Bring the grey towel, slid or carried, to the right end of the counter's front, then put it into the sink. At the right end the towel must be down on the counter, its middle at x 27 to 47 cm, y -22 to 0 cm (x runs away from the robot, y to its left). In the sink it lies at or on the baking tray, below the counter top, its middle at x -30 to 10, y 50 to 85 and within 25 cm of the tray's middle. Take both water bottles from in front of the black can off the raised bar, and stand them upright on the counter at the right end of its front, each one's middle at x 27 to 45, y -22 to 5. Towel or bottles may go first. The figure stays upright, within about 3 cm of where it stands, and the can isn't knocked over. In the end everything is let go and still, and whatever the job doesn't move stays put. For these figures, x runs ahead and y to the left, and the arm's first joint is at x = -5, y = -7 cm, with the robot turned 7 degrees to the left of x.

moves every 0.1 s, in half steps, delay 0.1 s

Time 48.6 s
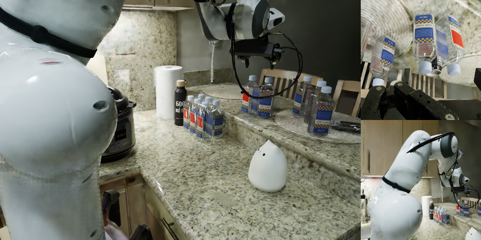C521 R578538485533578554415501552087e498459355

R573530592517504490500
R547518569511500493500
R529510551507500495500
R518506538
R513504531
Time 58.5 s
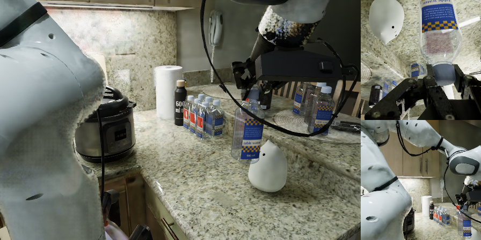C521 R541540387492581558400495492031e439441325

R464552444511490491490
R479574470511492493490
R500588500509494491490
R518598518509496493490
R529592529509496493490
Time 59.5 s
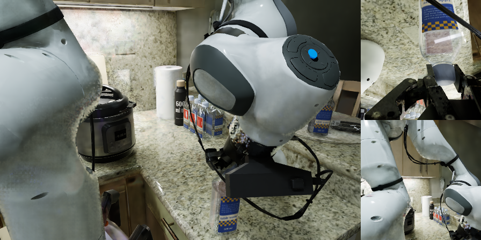C521 R528579370490578561401496489031e458438323

R555498548507496493490
R555484548509496493490
R555474548507496493490
R548474543507496493490
R546474541507496495490
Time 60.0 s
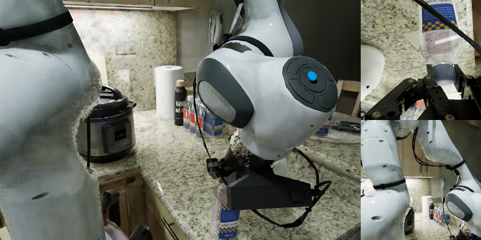C521 R529583371490578562401497488031e466438323

R546474541507496495490
R544474539507498495490
R537478530505498494490
R524482521
R511490509
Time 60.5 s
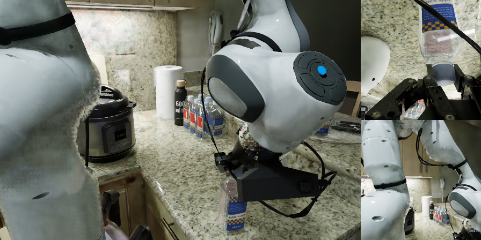C521 R534581376491577563401500486031e468438323

R500494500
R496498498
R494498497
R494506495
R492512495
R492518495
R493522493
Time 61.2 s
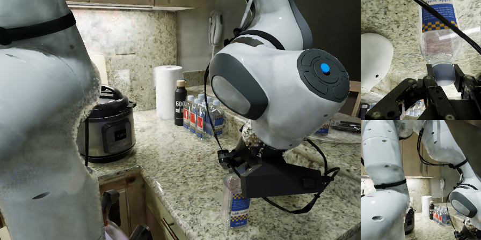C521 R535581377491576564401500487031e469438323

R493520493
R497516494
R499512494
R501508494
R500506496498498498536
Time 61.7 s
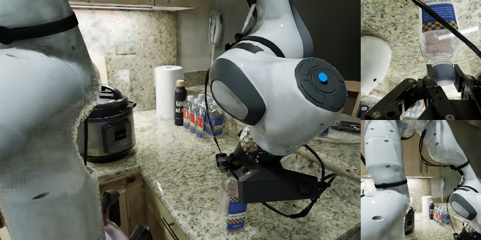C521 R534583376491576564401499487031e471438324

R500506496498498498536
R500506496498498498536
R498506496498500498526
R497484490498500500516
R496462483498500500507
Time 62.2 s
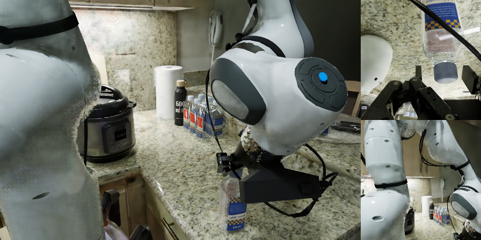C521 R535583377492576564401500487063e471438323

R500424480
R499388476
R502366496498506504500
R506358517494512503500
R514366560492520503510
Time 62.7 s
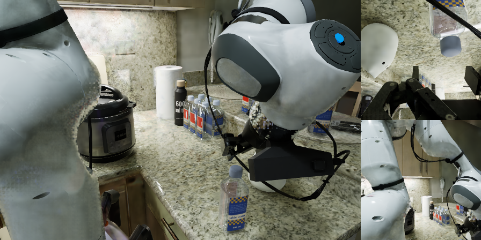C521 R538569377493576565401502488067e459438322

R520378595487524505510
R523394623485526507514
R532408636485526507505
R541424643485528505510
R547436650485528507505
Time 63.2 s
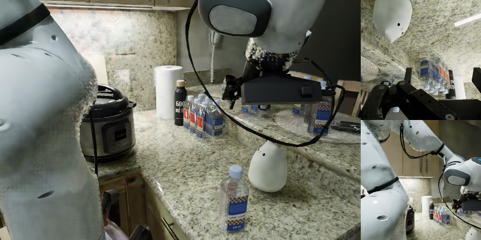C521 R544544401504578562400502503083e445439324

R552454658491530505506
R555468667497530506500
R556484673503530506500
R558494679505530507500
R559504685507528507500
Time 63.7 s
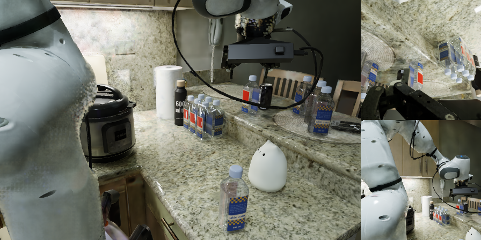C521 R550535428515580559402504519089e453439328

R559508685509528507500
R550510640509520509500
R548512634511520509500
R542514599509514509500
R542512619510518505500
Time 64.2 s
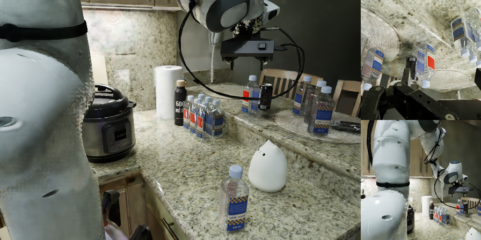C521 R557534457523577559406503533089e478442335

R533514590508514505500
R540518617508520503500
R550522640508524503500
R564532661504520502500
R570544676502514502500
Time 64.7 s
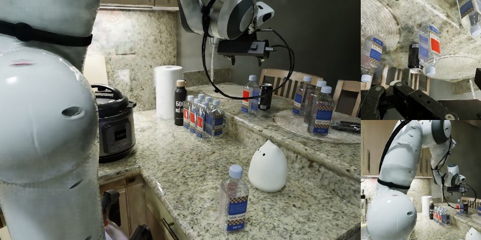C521 R560533475529574561409501542089e488449344

R578556659498508502500
R586562640496506502500
R578558605494504499500
R568550578494504499500
R552540546494504499500
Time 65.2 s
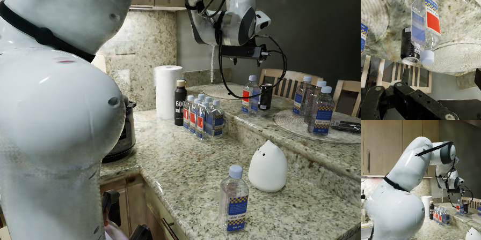C521 R568537501529573562411498545089e497464362

R538532524492504499500
R529526507492504499500
R522526498492504499500
R521526492492504499500
R519528490490504499500
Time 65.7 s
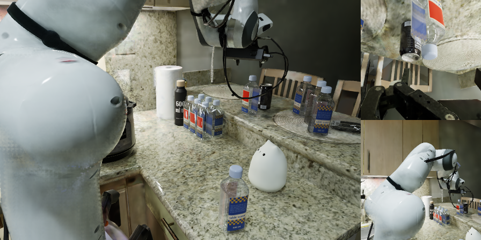C521 R572539506530572562411498545088e500470367

R517526492492504499500
R510518497
R504508500
hold
hold
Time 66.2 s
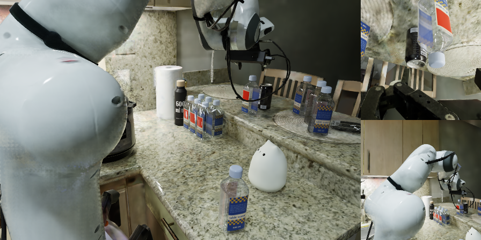C521 R574542505531574559411500546088e501472368

R498496498
hold
hold
R498500496
R498500496
R498500496
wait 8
R505514511500500500494
R513528526500500500494
R520540540500500500487
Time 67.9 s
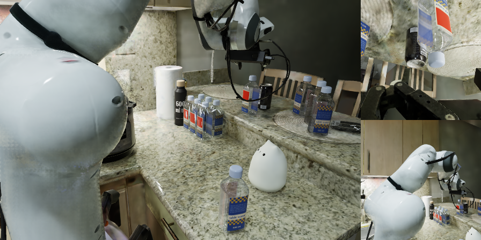C521 R574542505531575559411500546085e501473368

R528552555500500500492
R532552564502500500487
R534550564502500498494
R532542560502500498489
R530536555502500498495
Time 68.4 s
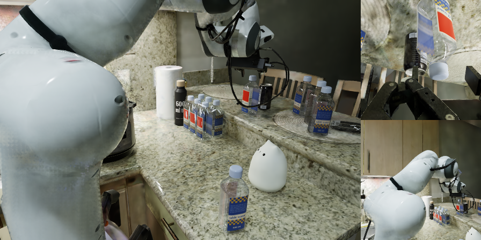C521 R577551511530576558412500547067e503481373

R523524545504500498494
R521514534
R515508526
R514502522
R510502519
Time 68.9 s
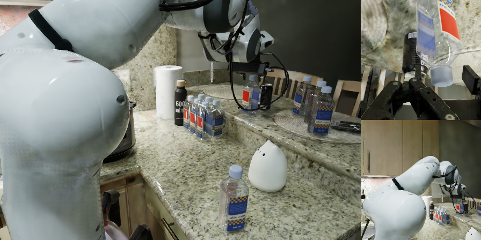C521 R579554514530575558412499547061e504488376

R508504517
R508502515
R509498513
R509492509
R506490505
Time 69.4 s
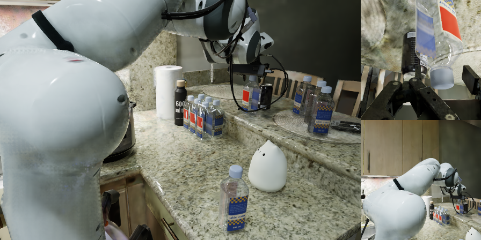C521 R579555516531575559412499547061e504491377

R502492500500498498496
R500496498
R498500498498498500490
R498502498498498500494
R498502498500500500489
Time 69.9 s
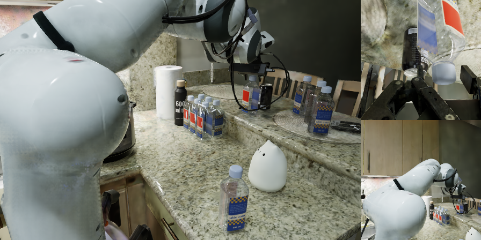C521 R580554517531575559411500546050e505492378

R498502498500500500494
R498502498500500500460
R498502500500500500460
R498502500500500500460
R498502500500500500469
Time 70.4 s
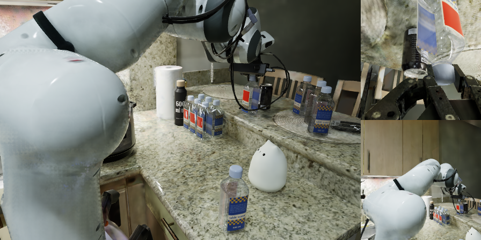C521 R580554517531575559411500546031e505491378

R500502498500500500469
R500502498500500500469
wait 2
R500480498
R500458498
R498420496
R499382492
R497354472
R493340451
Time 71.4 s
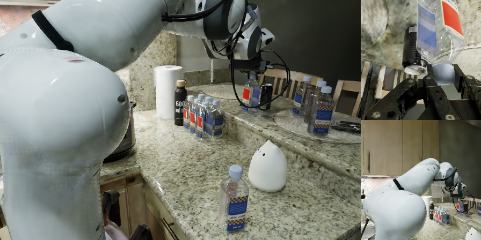C521 R580549516531575558411501546031e504489376

R483366408502492502490
R473400371500482504490
R463436335498478504490
R455456316498478502490
R448468308498478500490
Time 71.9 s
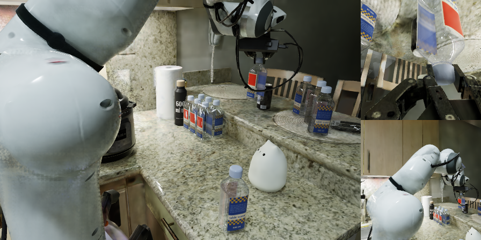C521 R581533502526575560408500540031e505471364

R440472303498480498490
R440472303498480498490
R442472303498482496490
R448472304499482494490
R454472306499484492490
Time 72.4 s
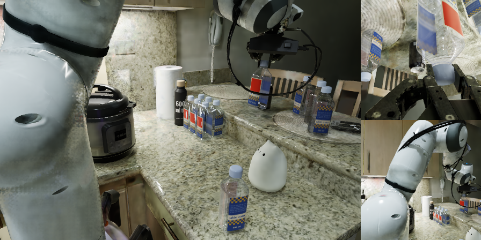C521 R575532471514576563404496526031e500453340

R458476309495484489490
R459478311493484489490
R461476315493484489490
R463472319493486489490
R464466323495486489490
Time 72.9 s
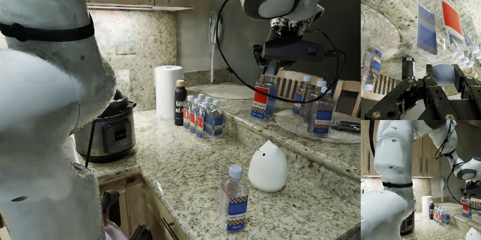C521 R569533437505576565401495513031e481441329

R466462328495486489490
R467458332499486490490
R469458336501486490490
R468460340503484490490
R470462342503484490490
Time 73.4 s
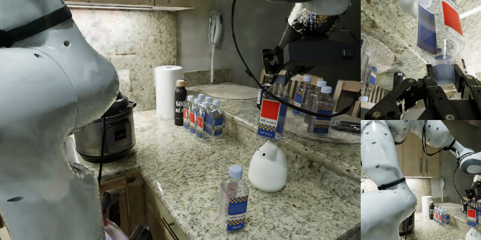C521 R564534404498579562400496501031e460439330

R470478346503480492490
R472496348501474492490
R475528369503480494490
R480554387505488494490
R486586424506494497490
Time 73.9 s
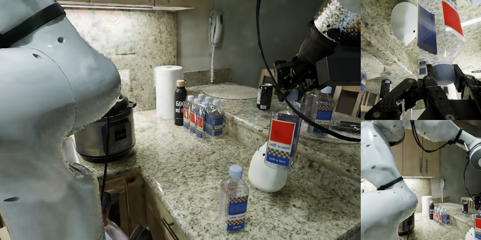C521 R558539372491578562401498488031e456439328

R493608455508496497490
R504624480508500497490
R514630499511502495490
R521616512513502495490
R522604520513502495490
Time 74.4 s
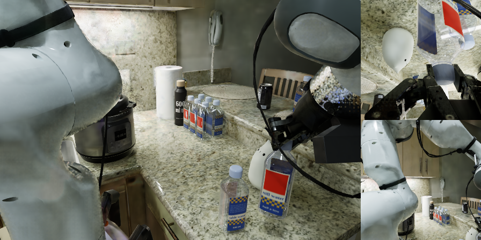C521 R554561364489577562401497486031e466438324

R526580523511502495490
R528564521509504495490
R528544521507504495490
R532530521505504492490
R534508522505504492490
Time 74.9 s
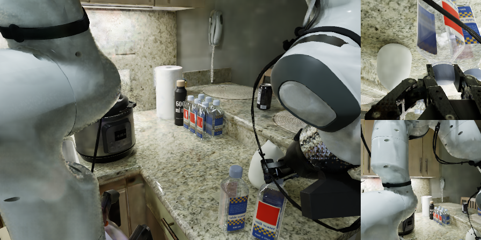C521 R553581364488576564401496486031e483440319

R534492522505504492490
R534482520505504492490
R532476519505504492490
R532476519505504492490
R530476519505504492490
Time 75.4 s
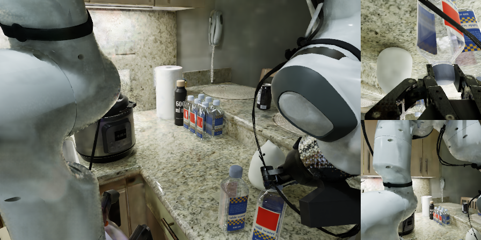C521 R553583365488576564401497486031e486441318

R524480517505502494490
R515486510
R506492503
hold
R496498498
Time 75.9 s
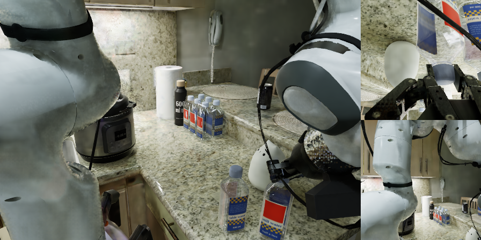C521 R557580367491574566401500487031e486441318

R496506498
R496512498
R496518498
R496524498
R496524496
R496520498
